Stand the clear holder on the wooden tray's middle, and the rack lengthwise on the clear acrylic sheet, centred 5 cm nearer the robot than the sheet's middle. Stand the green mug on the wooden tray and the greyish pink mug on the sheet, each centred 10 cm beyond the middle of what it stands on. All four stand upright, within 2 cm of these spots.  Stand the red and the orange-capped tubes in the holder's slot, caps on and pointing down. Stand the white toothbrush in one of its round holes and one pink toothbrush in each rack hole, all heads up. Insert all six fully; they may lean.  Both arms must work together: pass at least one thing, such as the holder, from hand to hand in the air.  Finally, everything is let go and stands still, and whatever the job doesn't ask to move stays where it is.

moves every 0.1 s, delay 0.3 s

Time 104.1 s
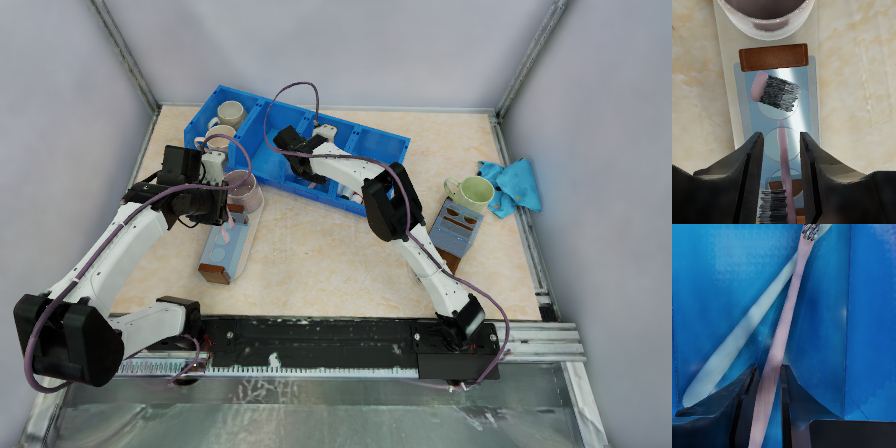C561 R493718411526573563593500462018 L435689358517582554597496476026

R500505498498500500489
R500505498498500500489
R500505498498500500489
R500505498 L497490484497500500500
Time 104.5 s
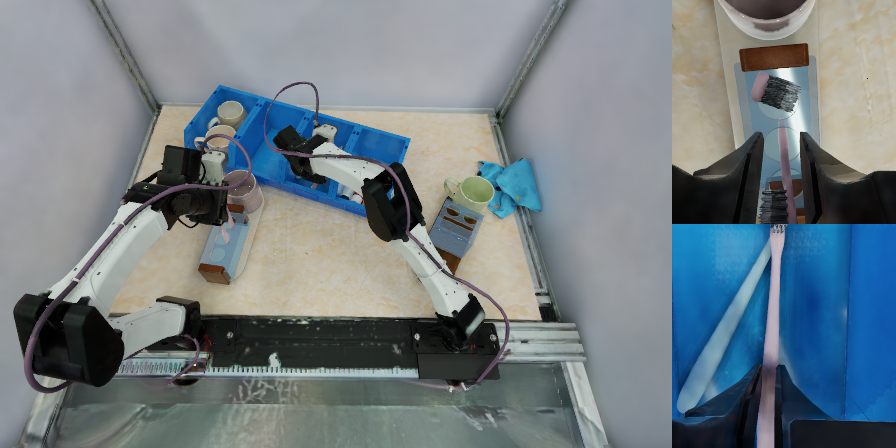C561 R493718411526573563593500463012 L435689358517582554597496476026

R500505498 L493480469493500501500
R500505498 L493468470497500500500
R500505498 L493456479503500499500
R505497502498499498490 L495466488504500499500
R511489507497499496490 L496482491
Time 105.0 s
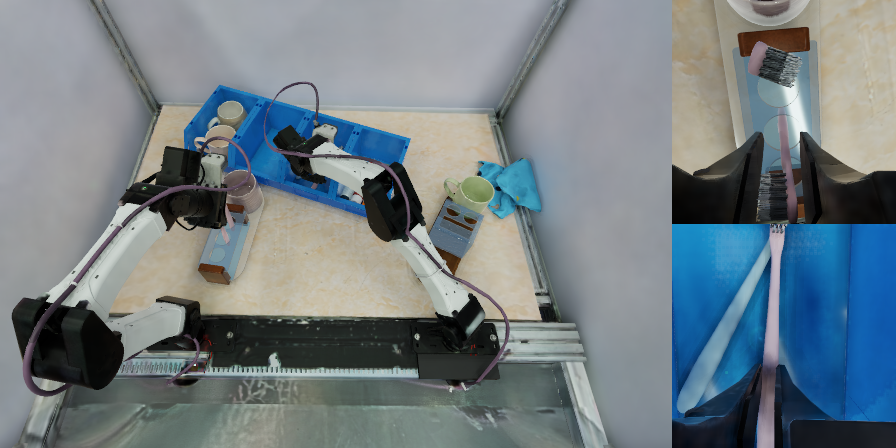C561 R493718411526573563593500462012 L434688354516584551597496476026

R511474508498497496490 L508481482494506492500
R508459506500496496490 L519471473490513484500
R509443508506497495490 L527446476492515475500
R507427512512498495490 L531431481494516470500
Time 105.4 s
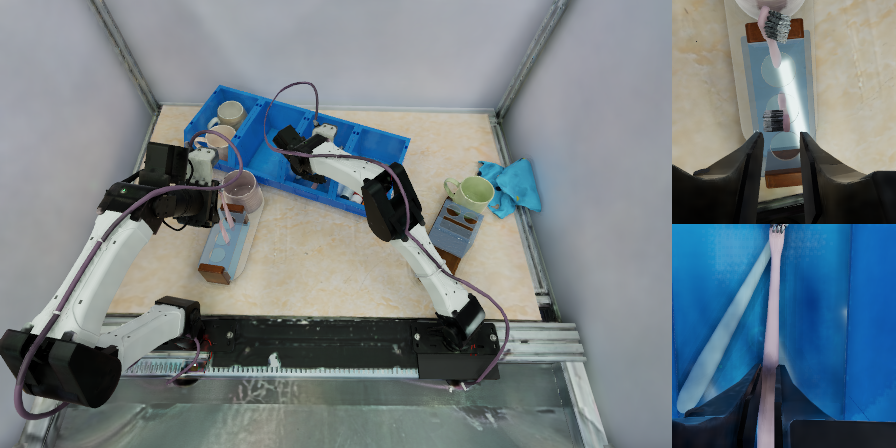C561 R493718411526574563593499463012 L433679351517582554597497475026

R496410518522496497490 L535425494496515466500
R490395523530494498490 L538424505497515464500
R481379508537486499490 L544435517495516464509
R474368489540480499490 L547442526495517464509
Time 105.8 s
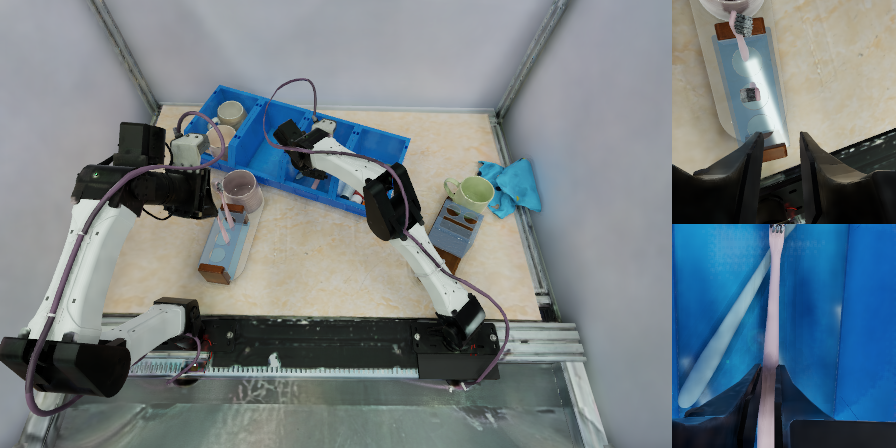C561 R494715412526574562594495466012 L437664349536579550592479468026

R475372470540473499490 L546454530494517468514
R474376466540469502490 L544461531493515470508
R480392465538468502490 L536468524495512476509
R483404466536467502490 L530474516496510481500
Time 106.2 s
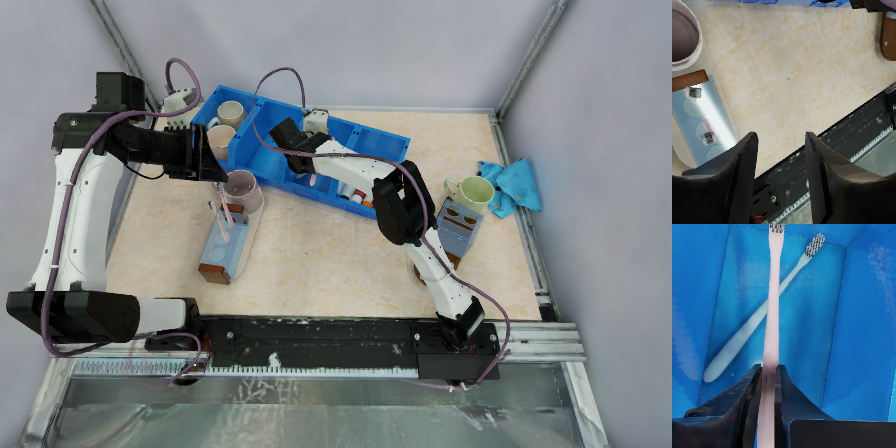C561 R490699409517561578598495482011 L447647359562567541578453459036

R480413465534466503490 L520479506498507486500
R477417461532463503490 L513480500500505489500
R475416458532462504490 L509482495501504492500
R475415456532461505490 L508483495502503493500
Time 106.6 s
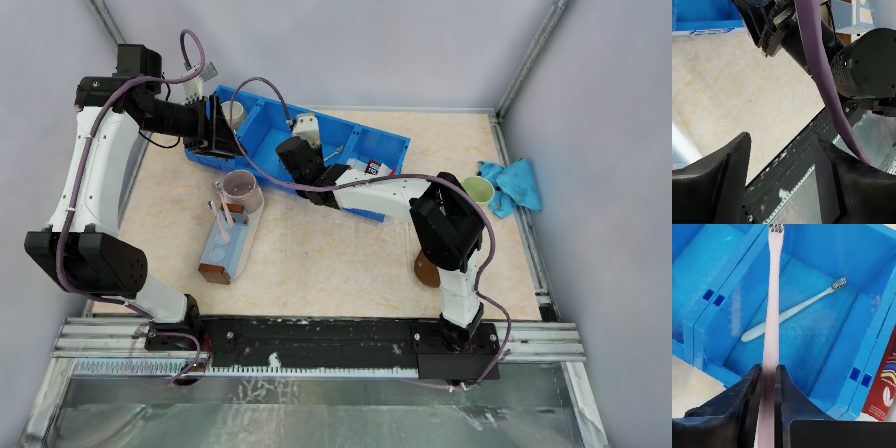C561 R486682395489540591599492515011 L455643369576558530565437457045

R478417455530463506490 L507484495502503493500
R481421454529465506490 L507485495501503494500
R487427461525473507490 L506486496501502494500
R491434467521479508490 L504489496501502496500
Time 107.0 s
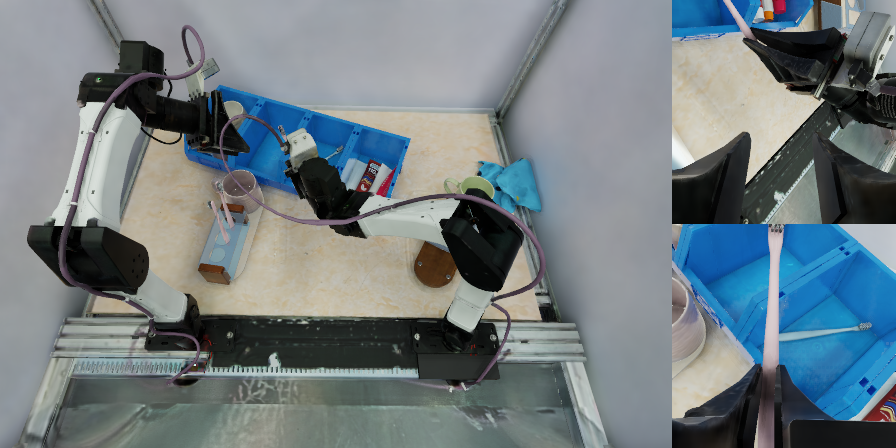C561 R480673381456524587586483548011 L456642369578556529562435457045

R495443479516487508490 L503496497
R498452487512493508490 L501499498
R500459493510497507490
R502462494508499507490
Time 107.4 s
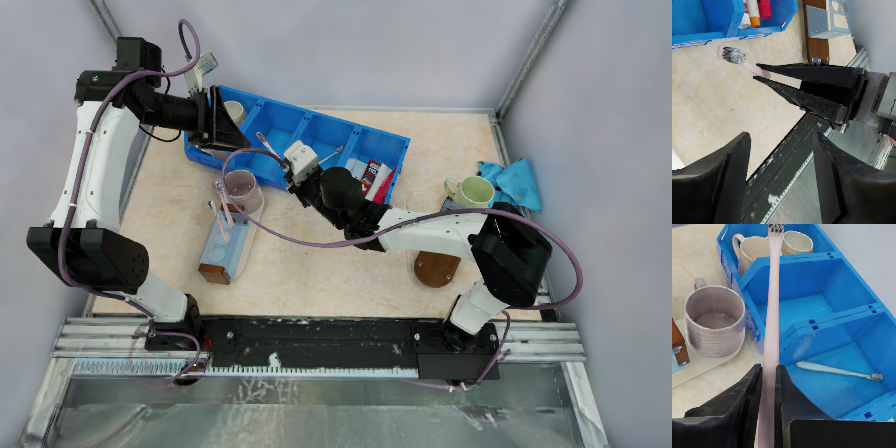C561 R476663371434511574571475566011 L458638369581551528558433454045

R503463495508500507490
R503463495508500507490
R503465496507500507490
R503474499505501506490
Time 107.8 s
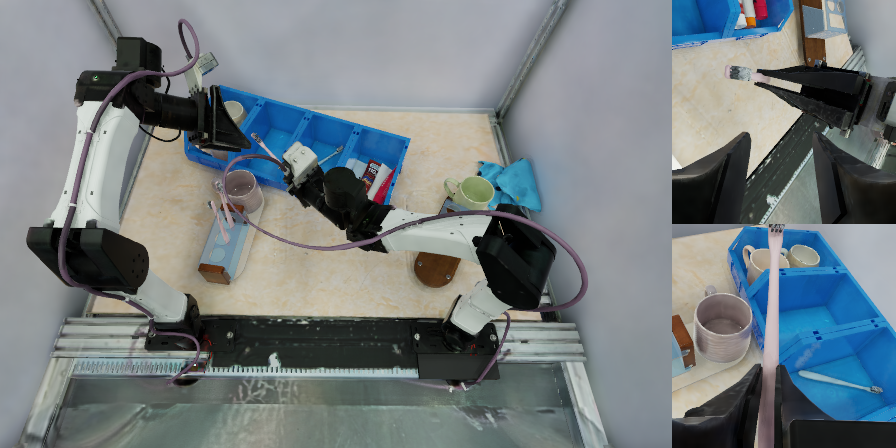C561 R475661370431509572568474569011 L458638368582551527557432454045

R502487501502501503490
R500498502
R499504502
R499504502
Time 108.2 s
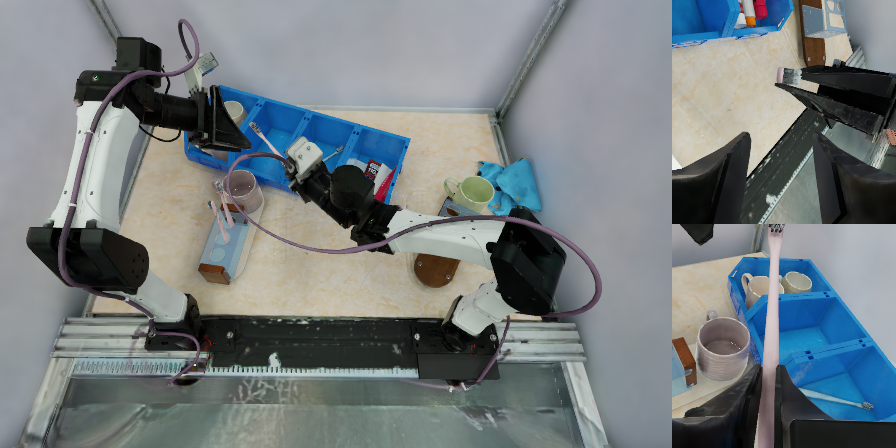C561 R476652368430500571569473568011 L458638368582551527557432454045

R499504501
R499503501
R499503501
R499503501
R499503501
R499502501
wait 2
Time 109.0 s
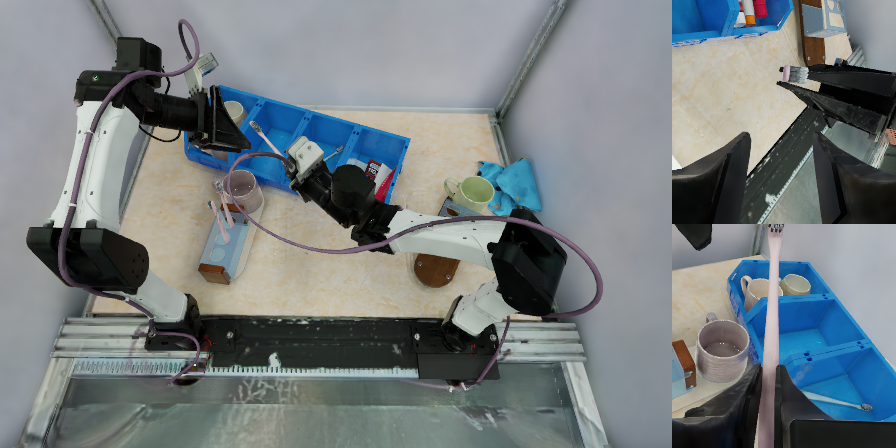C561 R476652368430500571569473567011 L458638368582551527557432455045

R499498501
R499497501
R499497500
hold
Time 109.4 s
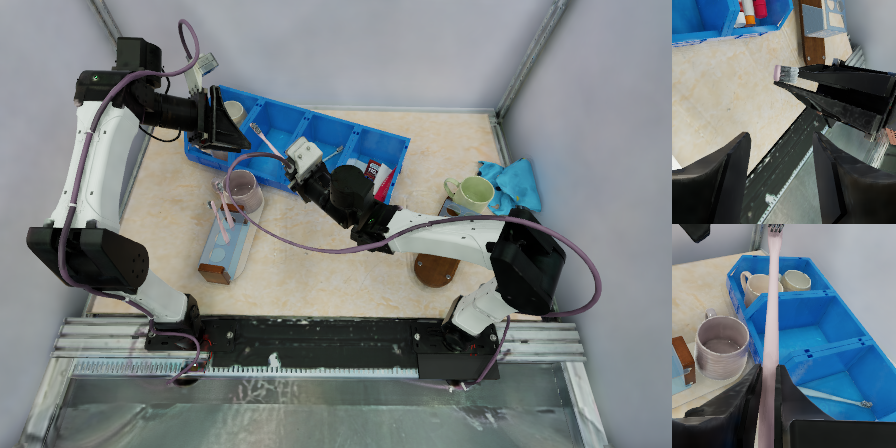C561 R476653368430501572569473567011 L458638368582551527557432455045

hold
hold
L508503509501499501500
L516506519501498502500
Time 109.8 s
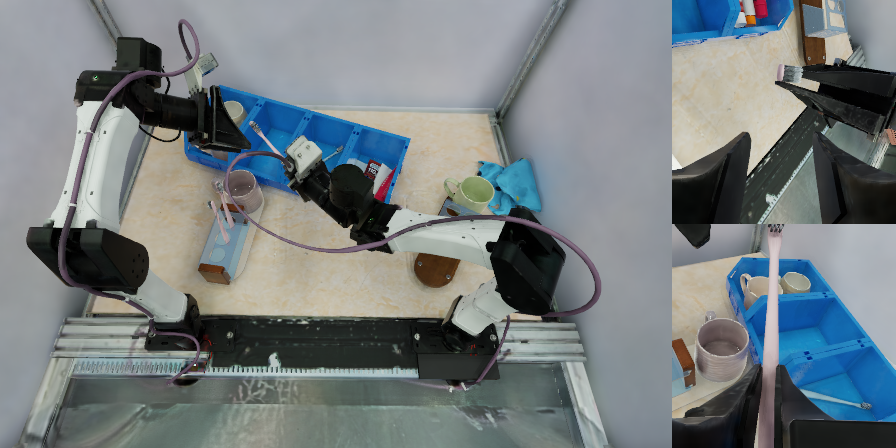C561 R475652368430500572569473567011 L458638368582551527558432455045

L524510524501499502500
L528515528500499502500
L526517526500499501493
L524516522501498501493
L520516515501499500489
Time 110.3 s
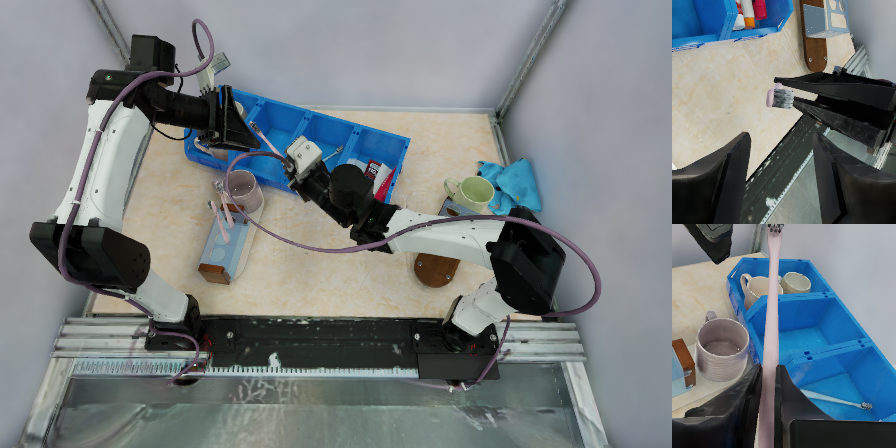C561 R475652368430500572569473567011 L463640370581553526558433454045

L518519509499500500493
L512517507498500500495
L506513507
L502510507500499500468
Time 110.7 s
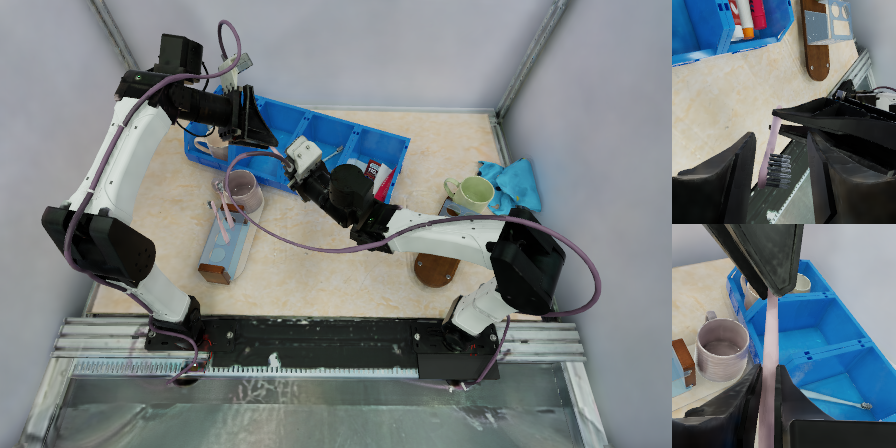C561 R475652368430500572569473567011 L471643374581554525558434453036

L500510507500499501468
L500509506499499501479
L502507502498500499489
L502507502499500499489
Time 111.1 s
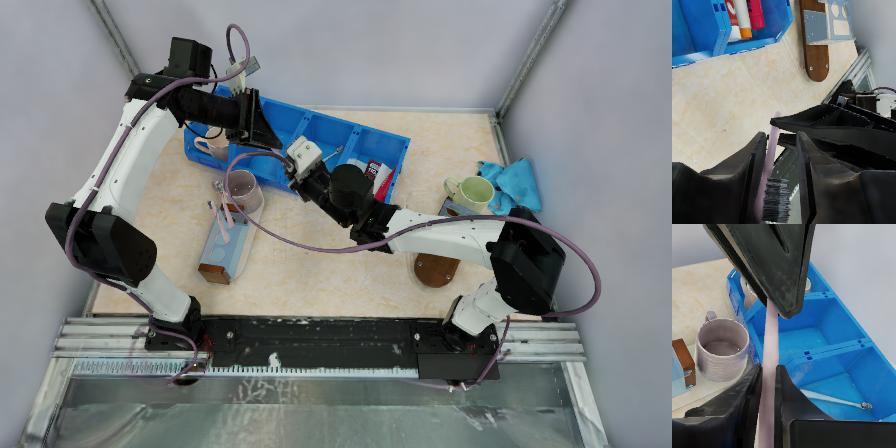C561 R475652368430500572569473567011 L473645374581554524558433453022

L502507502499500499489
L501504502
R499495499
R499494499502498502490
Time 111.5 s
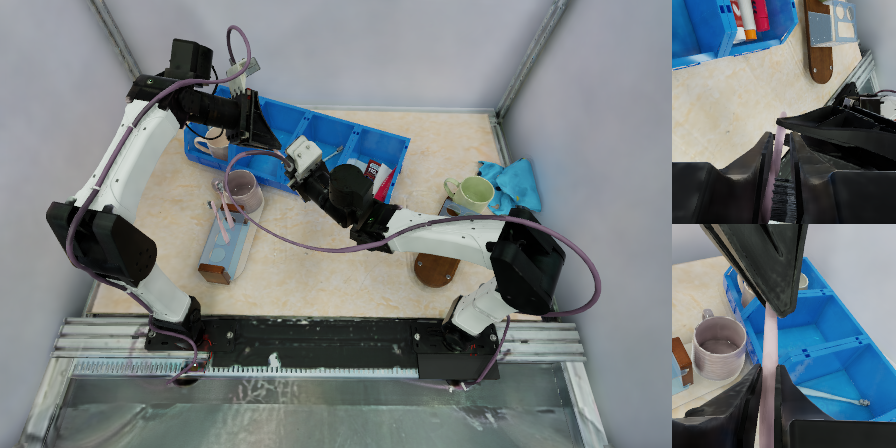C561 R476653369431501573570473566011 L473646375580554525559434454012

R499494499502498502490
R499495499502498502490
R499495499
R499495499
R499495499
R499495498
R498495498
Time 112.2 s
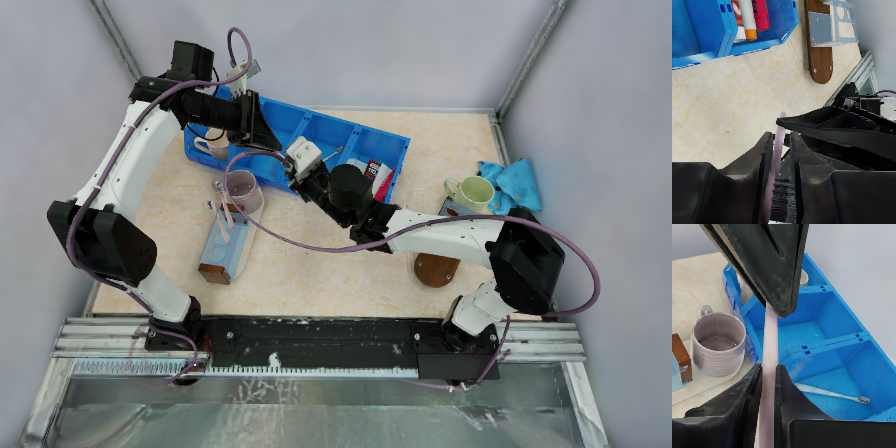C561 R476654369432502573570473566011 L473647375580554524559433455012

R498496498
R498496498
R498496498
R498496498
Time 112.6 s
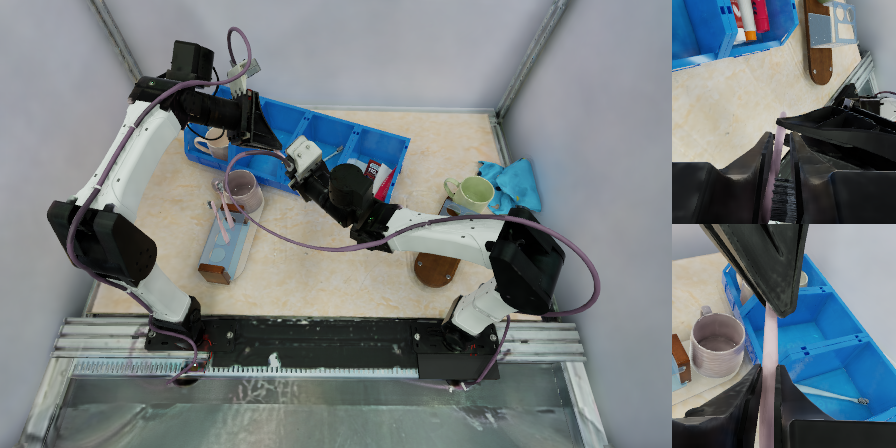C561 R476653369431502573570472566011 L473647376580554525559433454012

R498496498
R498496498
R498496498500499501522
R498497498500499501522
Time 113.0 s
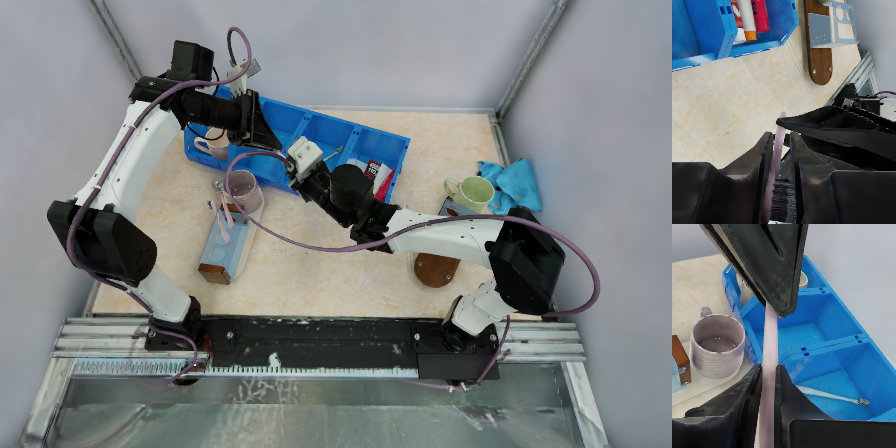C561 R476653369431501573570473566011 L473647375580554525559433454012

R498497498500499501520
R505508503497504497500 L500498498
R509516507495507494500 L499495497
R510517508495507493500 L499495497
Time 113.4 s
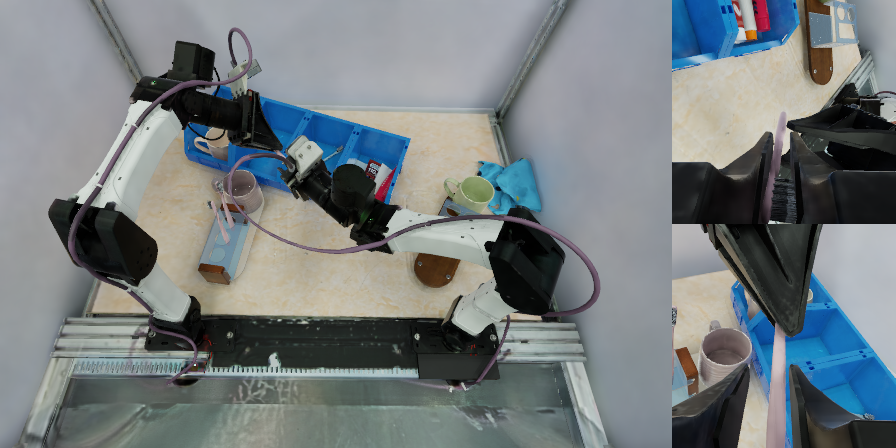C561 R474649367428495569567474569031 L474648376580554524559433455012

R509517507495506493500 L499495497
R517531489488503492500 L499495497
R524542472482499491500 L499495497
R538534467474496496500 L482509491503496510490
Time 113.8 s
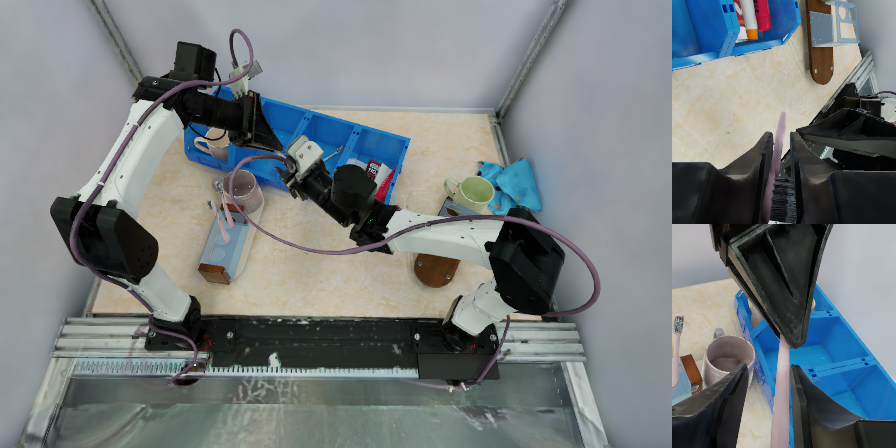C561 R474649367428494569567474569032 L474648376580555524559433456012

R546527470468495501500 L465523486504491519490
R549518488463496505500 L447532473506486528490
R549517501458497507500 L436534464507483533490
R545523507454496506505 L429532459509481535490
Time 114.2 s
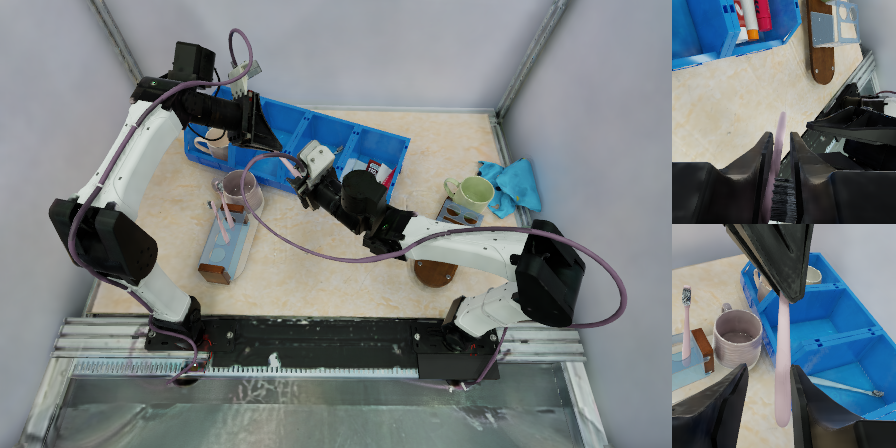C561 R479652362428502570568479571032 L473648376580555524559433455012

R538518506452494508505 L426531457510481537490
R535511502453493510506 L427531458509481536490
R536506499453493512500 L428531459508481534490
R536507498453493512500 L440529467508484528490
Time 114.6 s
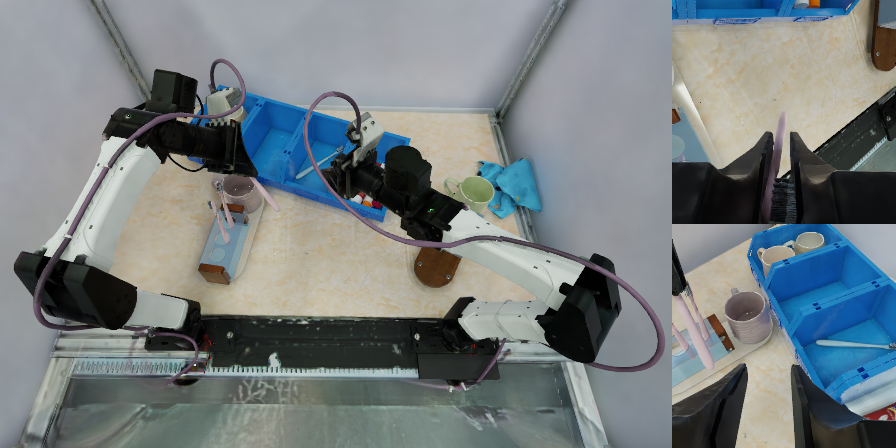C561 R497648364428513569570508571033 L460654364562569538578454457012

R535510499451492512500 L450526473508486523490
R535513498449492512500 L464528482504490517490
R535512497449492513500 L474531488500492513490
R537509501452494514506 L484524496498495509490
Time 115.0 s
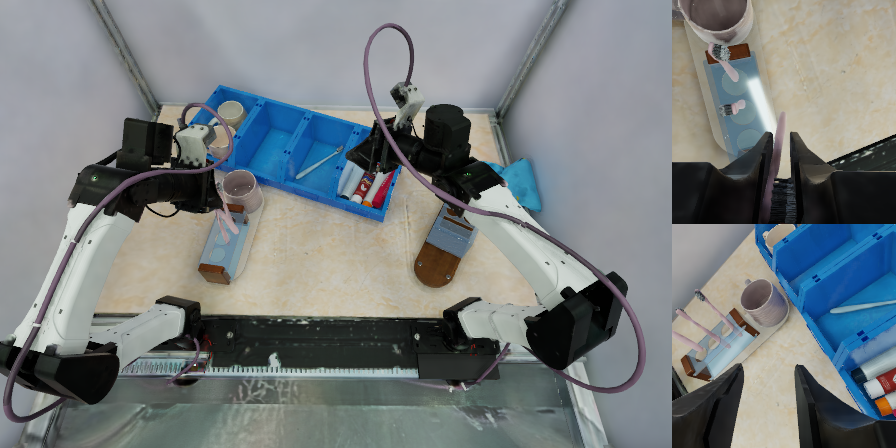C561 R513643371426527562566546559038 L440661348532575558593486466012

R538505506455496515506 L490517503497496507490
R534505512464498513505 L493506507500497505490
R530507515471499512500 L494503507500497504490
R516509504479497509500 L494503507500498504490
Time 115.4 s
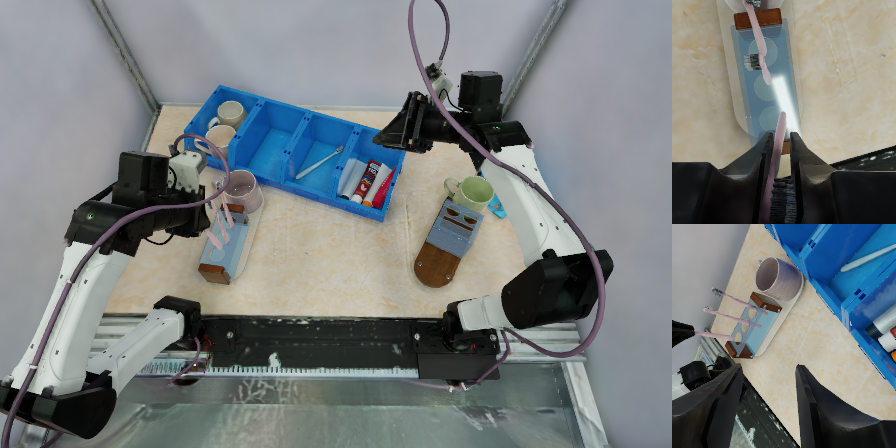C561 R525642376423538551561569539040 L434667342523576561596495471012

R506507496485496507500 L495503507500498503490
R499506490490495505500 L496503506500498503490
R498504491493496504500 L497503505
R499505493495496504500 L498503502
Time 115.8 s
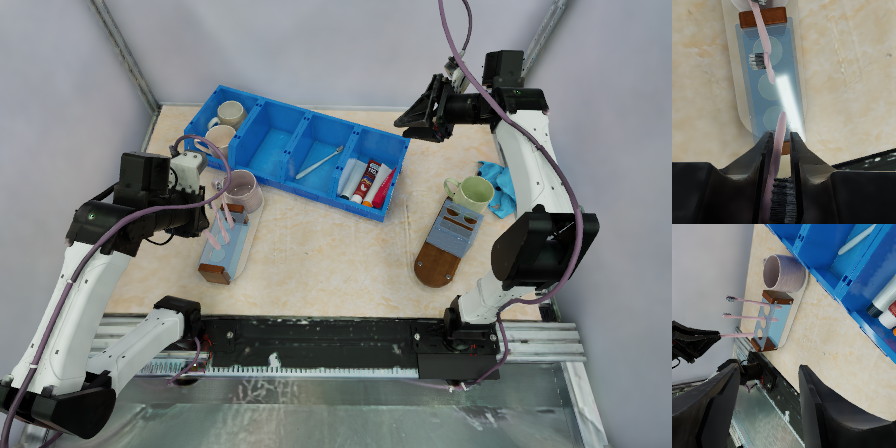C561 R537642385421543544554582517044 L433668342521576562596497472012

R499505494495496504500
R499505496496497503500
R500505498496498502500
R501504500
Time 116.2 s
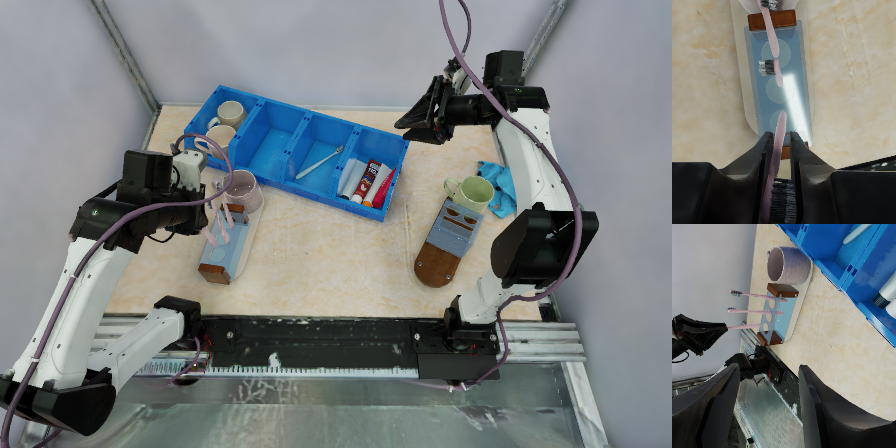C561 R536642383420543541552584515044 L432669344518577562596499473012

R501502500
hold
hold
hold
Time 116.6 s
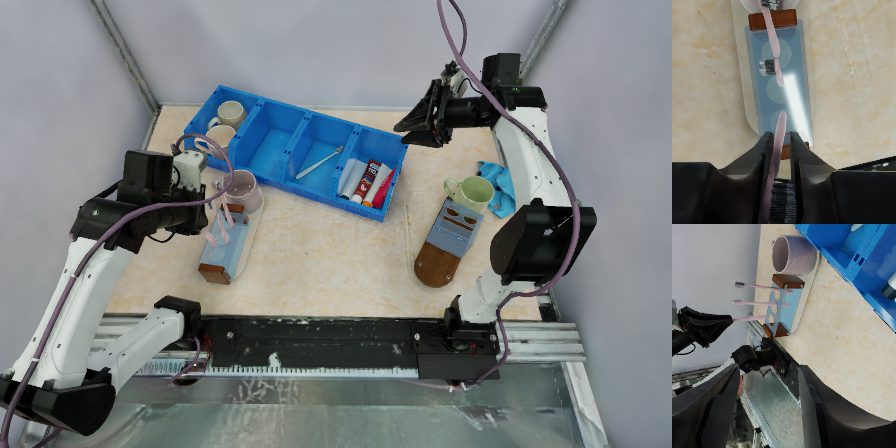C561 R536643382417543537550586512044 L432669344517577562596500473012

L502509504498501500490
L504519509496501500490
L503533510493500501490
L501541511491499502490
L500537510492499502490
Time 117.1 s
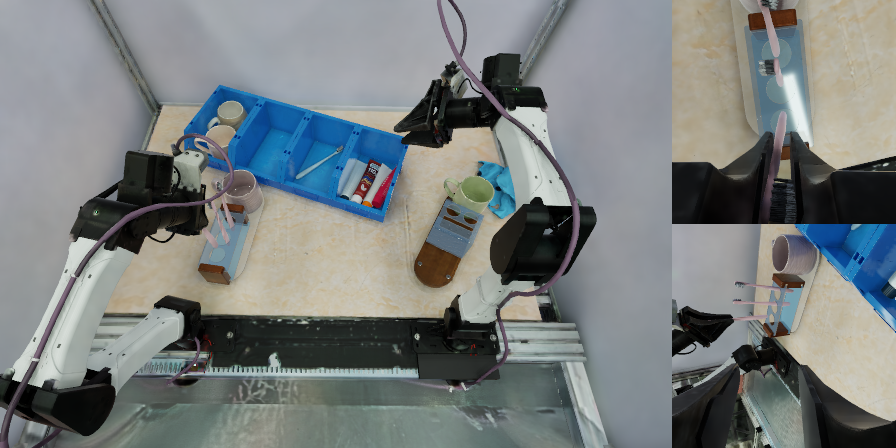C561 R536644382417543537550586512044 L432670344517577561596500473012

L500528509495499501490
L500519507
L499515503499499500490
L499509501
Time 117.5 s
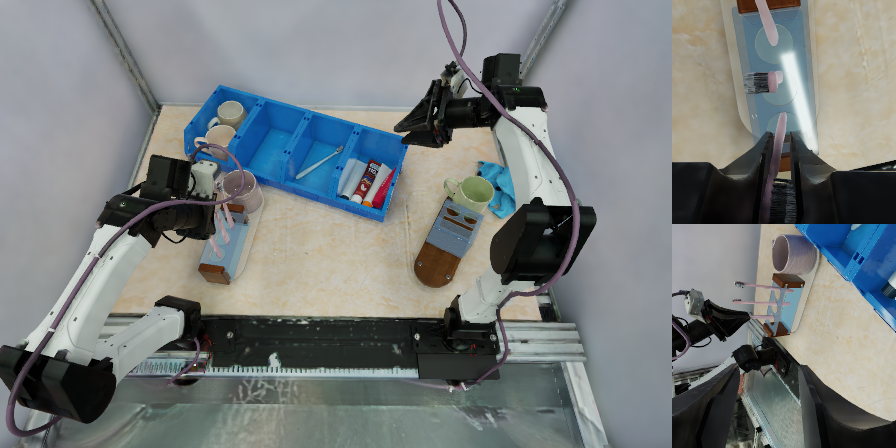C561 R536644382417543537550586512044 L433683346515584552596499473012

L499503502
L499501502
L499501501
L499501501500499499516
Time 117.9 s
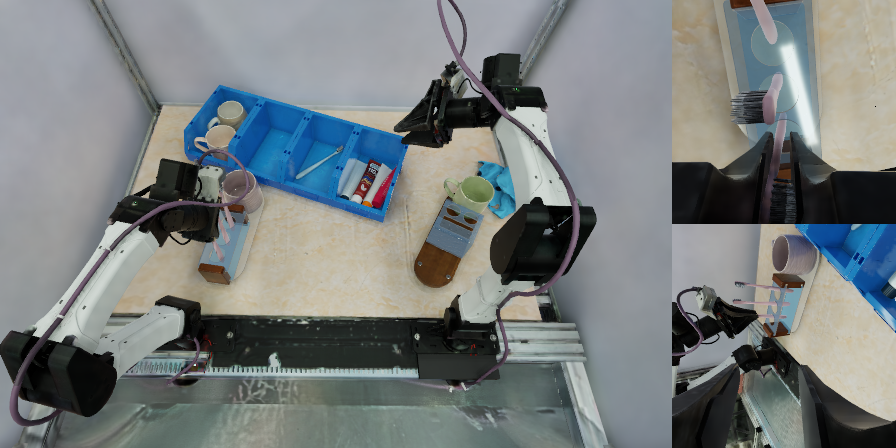C561 R536644382417543537550586512044 L433688346515585550596499473012

L499501501500499499516
L499501501500500500515
hold
hold
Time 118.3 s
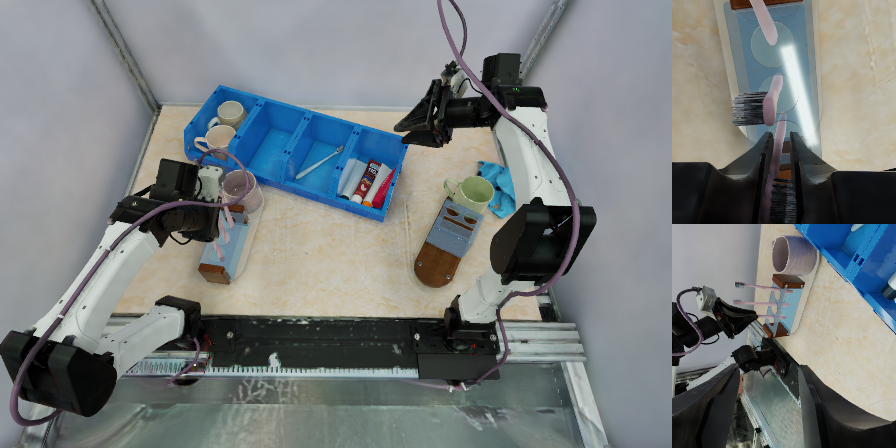C561 R536643382417542537550586513044 L433688346515585550596499473019

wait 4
L495487482496500501500
L490475465492500502500
L490454460493500502500
L492436463497501501500
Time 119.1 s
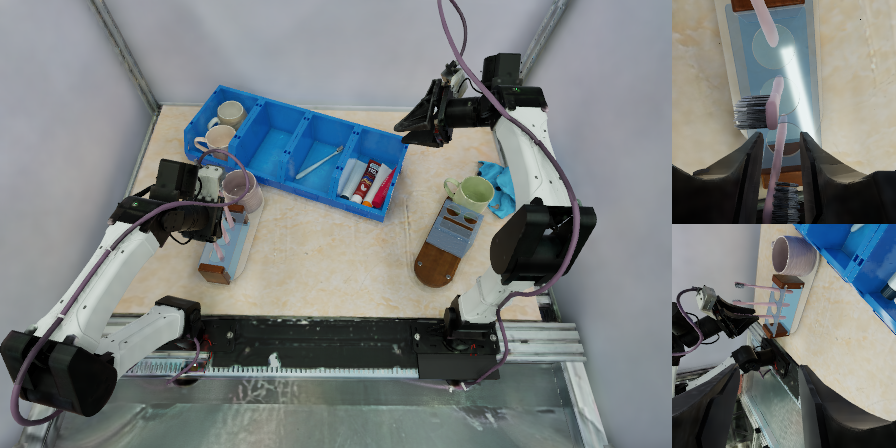C561 R536643382418542537550586513044 L433688347515585550596499474027

L497424480503501500500
L500419494505500500500
L516426521510504500500
L531437544512506499500
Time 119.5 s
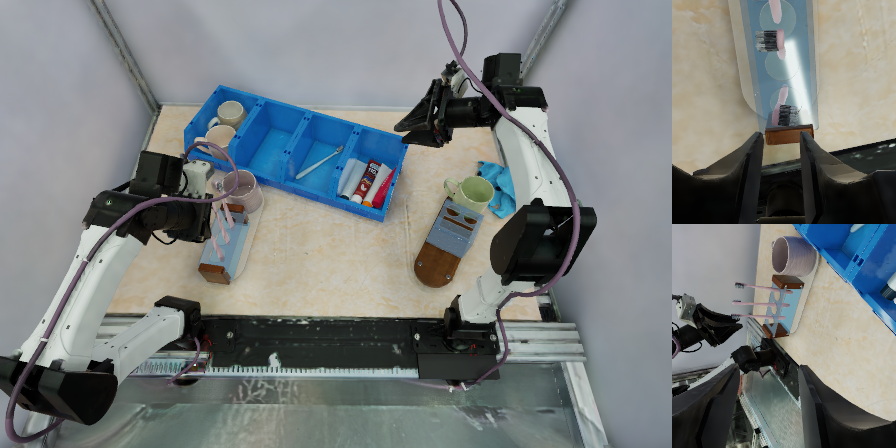C561 R536643382418543537550586513044 L430673340514585551597499475027

L544475555510509500500
L548500562510508501500
L547515564511507501500
L548520566513507500500
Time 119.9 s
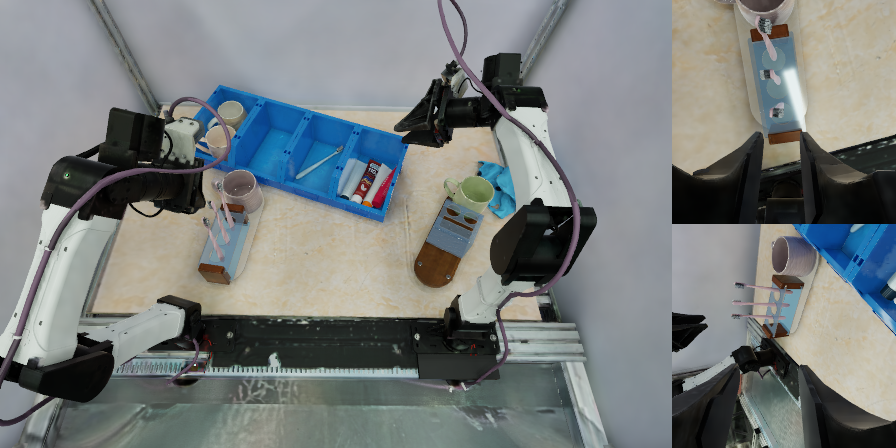C561 R536643382418543537550586513044 L434651345518578559595501470027

L548519568514506500500
L550520569515507500500
L551519570515508500500
L551520569515509500500
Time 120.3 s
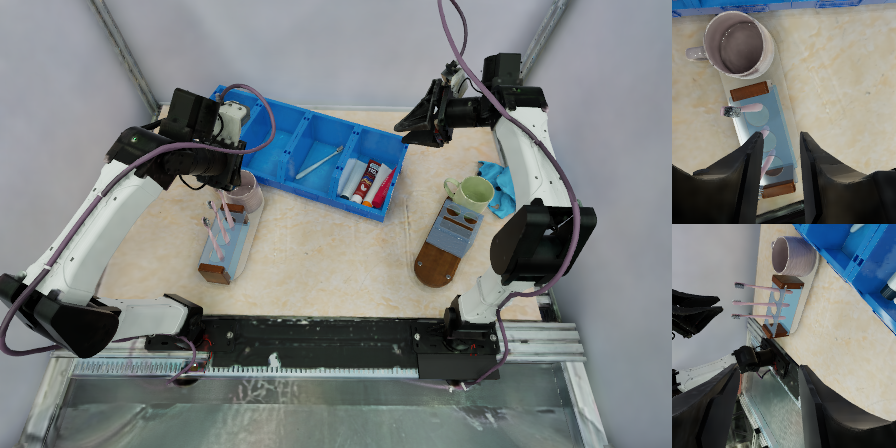C561 R536643382418543537550586513044 L449657362522578559592504460027

L551520569515509501500
L552518568515509501500
L554514569515509501500
L555507571517509499500
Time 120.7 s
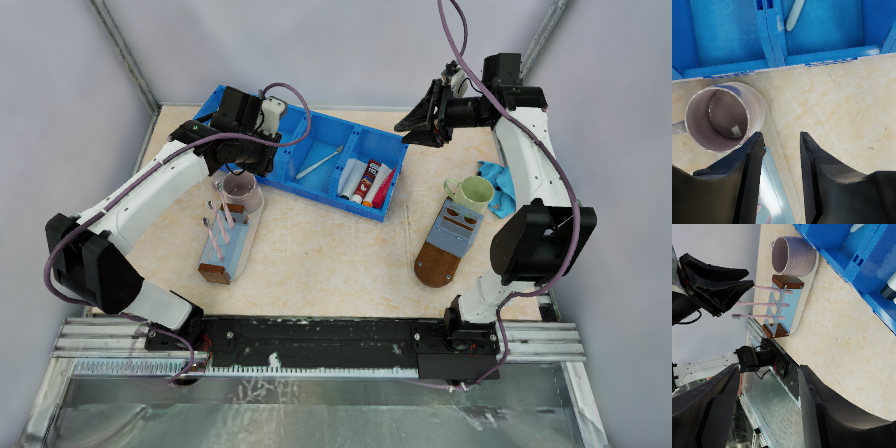C561 R536643382418543537550586513044 L463668380526575562588508454027

L554508569516509499500
L552514564513508500500
L545514552510507500500
L538513541508506500500
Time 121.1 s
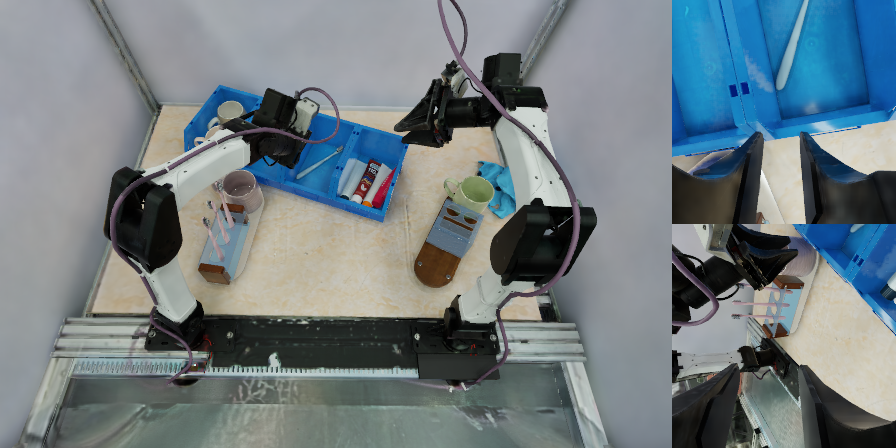C561 R536643382418543537550586513044 L479683400529572563583514446027

L526501524507504500500
L518488514507503498500
L514480508507502498500
L513479507507502497500
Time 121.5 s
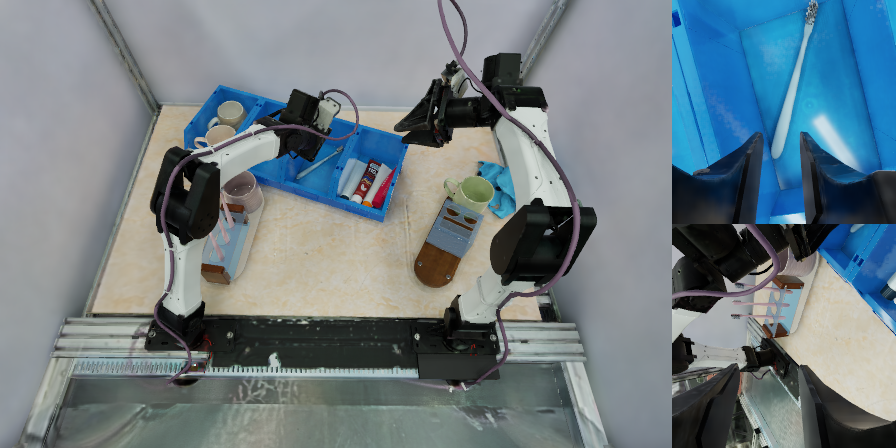C561 R536643382418543537550586513044 L489695415530571564580518442027

L512479506506502498500
L512479506506501498500
L511482505505501498500
L507488503504501499500
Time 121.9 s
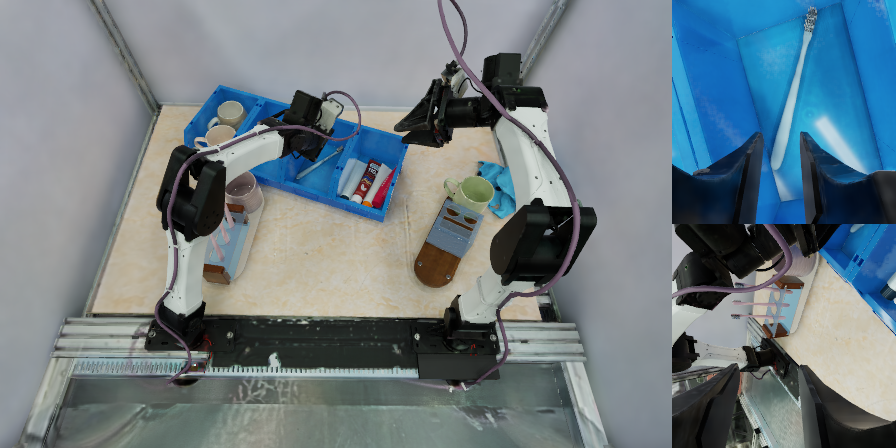C561 R536643382418543537550586513044 L490696416531570564579519442027

L501496501
L497499500
L497499500
L497500499
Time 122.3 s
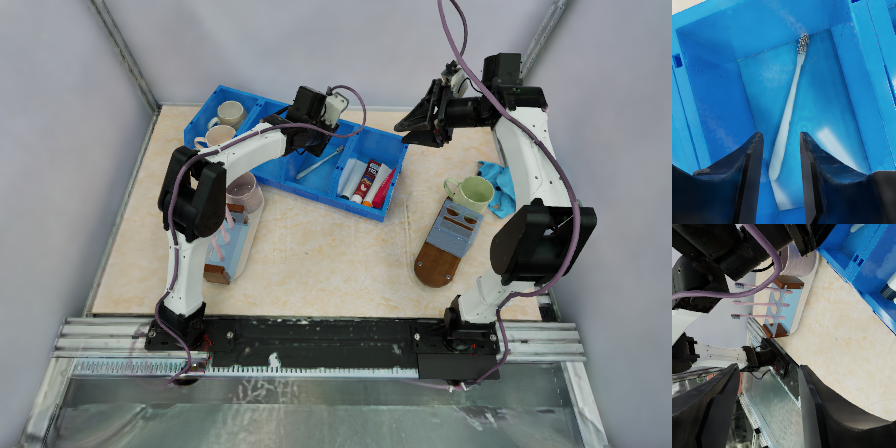C561 R536643382418543538550586513044 L494691417534566567578520441027

L497500499
L497500499
L498500499
L498500499
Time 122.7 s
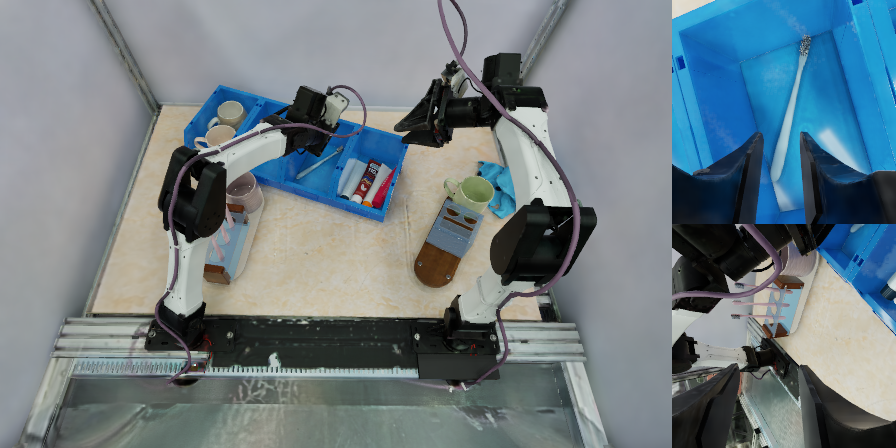C561 R536643382418543538550586513044 L494691418533566567578520441027

L498500499
L498501499
L498500499
L499500499
hold
L500498499
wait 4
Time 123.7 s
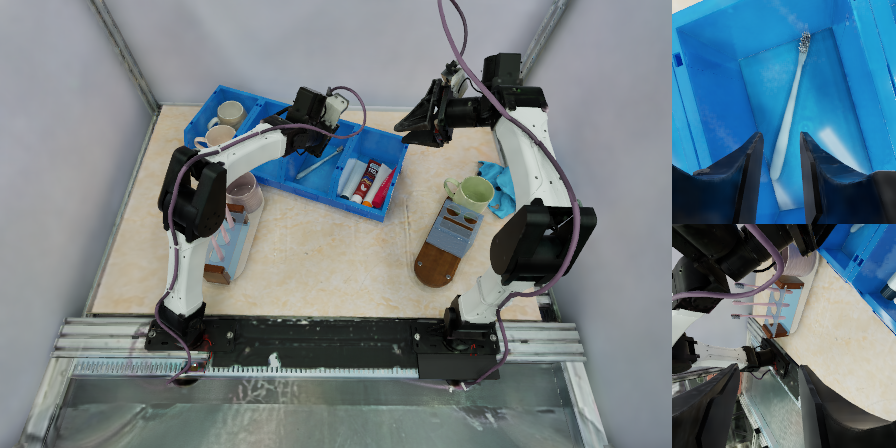C561 R536643382418543538550586513044 L494692417533566567578520441027

hold
hold
R499499500501499498500 L493515493488497508500
R497498499502499496500 L485529486476495516500
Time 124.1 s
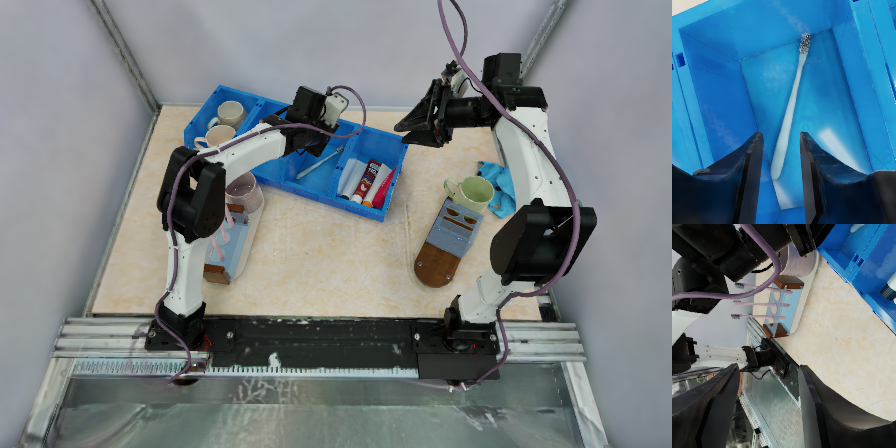C561 R536643382418543538550586513044 L494691417533566567578520441027

R498498499501499496500 L490543499474493517500
R499498500501499497500 L495564512474492517500
R498500499 L495579509477493515500
R497502499 L493579504481495512500
R497503499 L487564496486496509500
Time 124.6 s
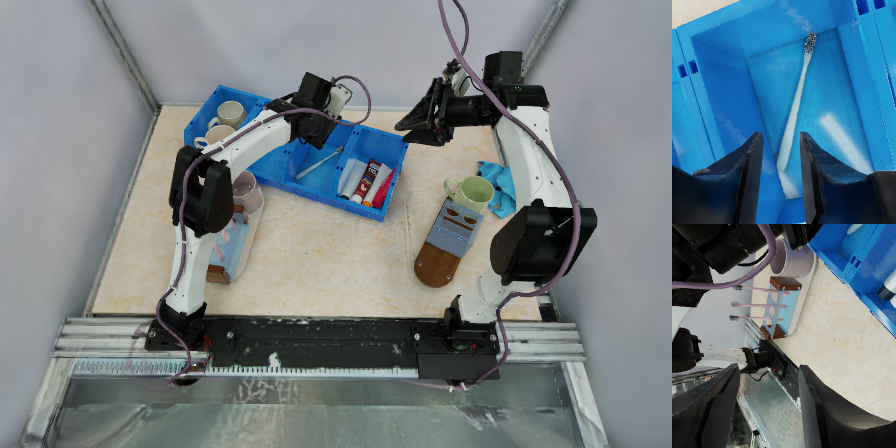C561 R536642382419544539552585513044 L495689420528573563578521441027

R497502499 L487543498491496506500
R497502500 L489531502496496503500
R498501500 L490532502496497503500
R499502501 L490536499495497503500
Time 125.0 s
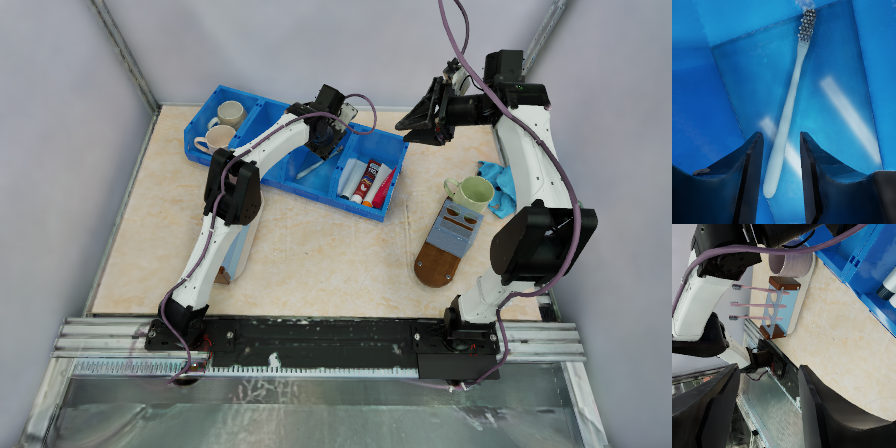C561 R536642382419544538552584513044 L495708423518584551577520440027

R500503502 L489538496494497504500
R500503502 L490536495494497504500
R500502501 L491532496495498503500
L493527498496498503500
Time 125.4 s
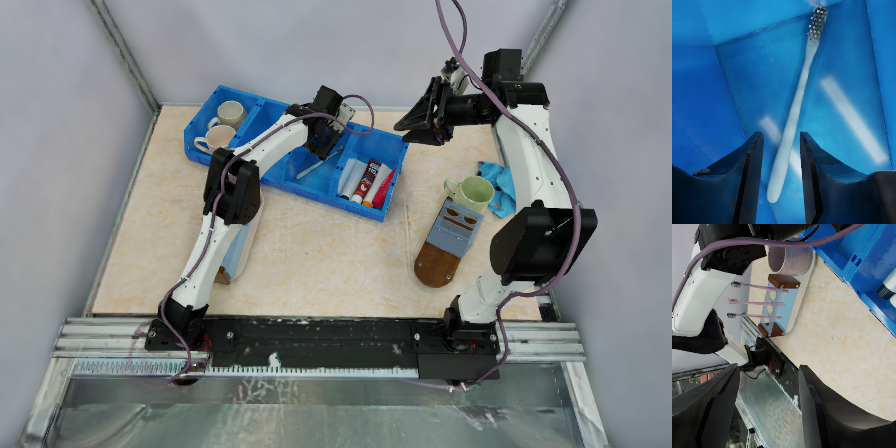C561 R536642382419545538553584514044 L493710424517584552578520441027

L493525498496498503500
L494521499496498502500
L494521499496498502500
L495520499496498502500
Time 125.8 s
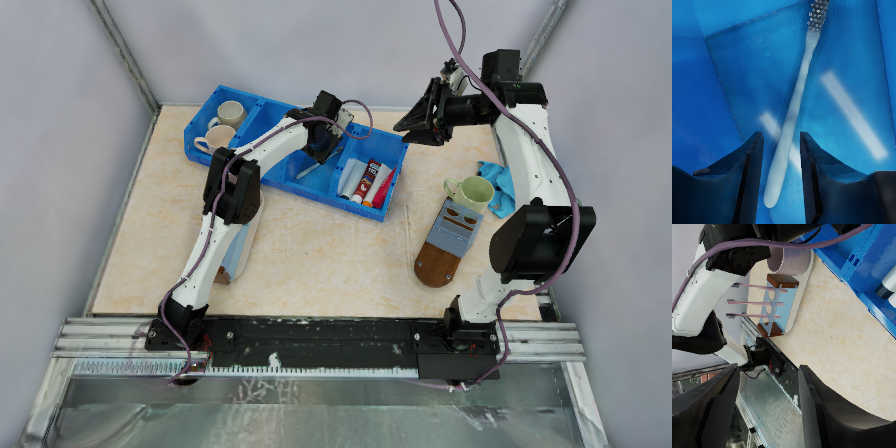C561 R536643382419545537553584514044 L493713423516585550578520441027

L496517498497498502500
L499508499
L499505499
L499504498
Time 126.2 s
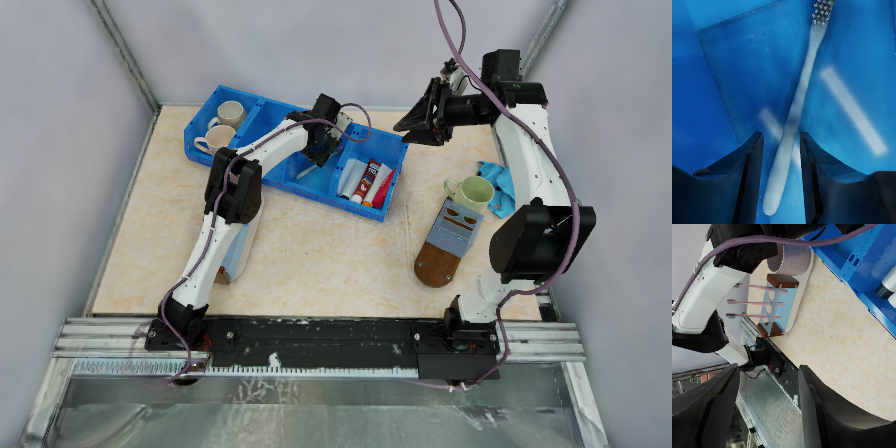C561 R536643382419545537553584514044 L491717423514586549578520441027

L499504498
L499504497
L499504497
L499504498
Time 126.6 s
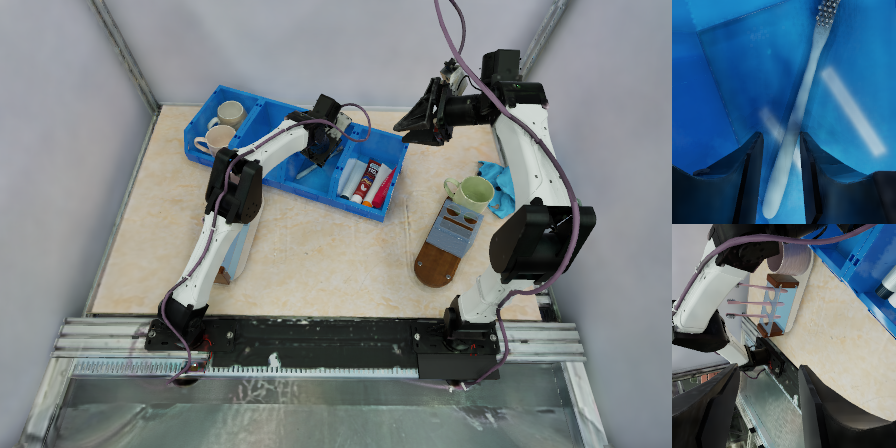C561 R536643382419545537553584514044 L491717423514586549579520442027

L499504497
L499504497
L500504498
L499504498
L499504498
L499504498499500501489
L499504498499500501489
L499504498499501501492
L498503498
L498503498
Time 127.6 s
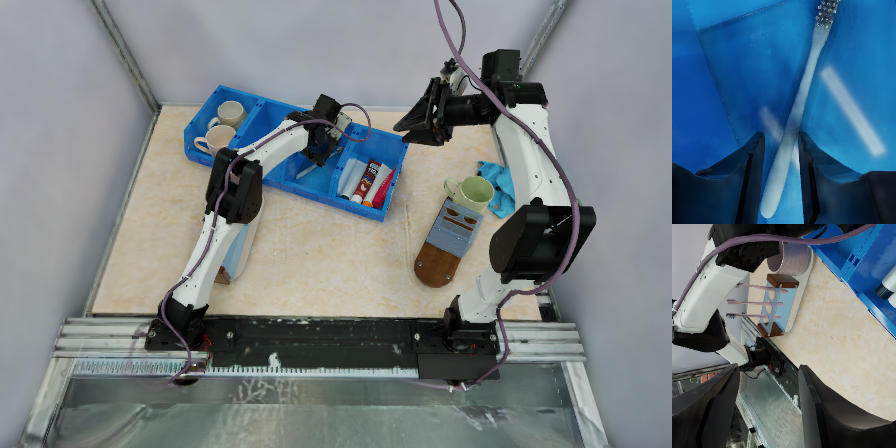C561 R536643382419545537553584514044 L491718423514586549579520442021

L498503498
L498503498499500501484
L498503498499500501484
L497502499499500501489
